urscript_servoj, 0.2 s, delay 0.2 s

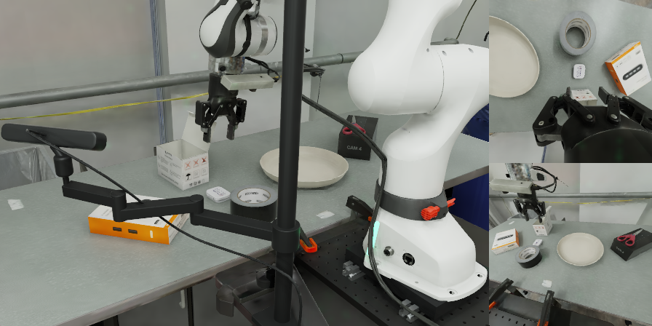R joints -24 14 31 -133 2 146 1, 513 89 153, -2 13 -99, -8 99 13, 68. Camera -486 691 601, 76 -51 -41, -56 -83 0
servoj([-0.4202, 0.2417, 0.5440, -2.3299, 0.0265, 2.5443, 0.0119])
rq_move(47)

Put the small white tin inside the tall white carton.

servoj([-0.2307, 0.3405, 0.4032, -2.3697, -0.2664, 2.6853, 0.3392])
rq_move(49)
